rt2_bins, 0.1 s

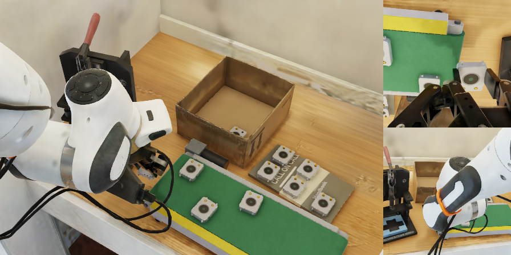R 583 62 109, 33 4 -94, -14 99 -1, 37. Camera 149 -369 899, 54 40 -74, 59 -81 0

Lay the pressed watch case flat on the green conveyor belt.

0 129 118 125 128 128 123 196
